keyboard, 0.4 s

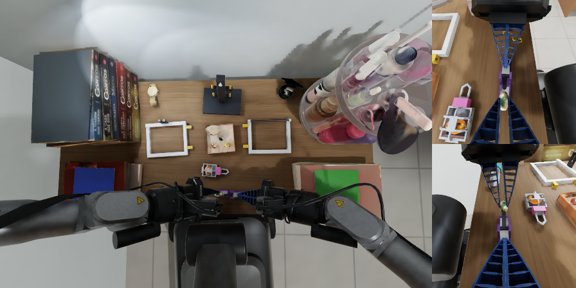R 50 676 -117, -85 53 5, 6 0 100, 0. L -32 661 -115, 71 70 3, 2 1 -100, 10. Camera 700, -5 100 7, 100 5 0

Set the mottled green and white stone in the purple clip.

L> d13 f9 x8
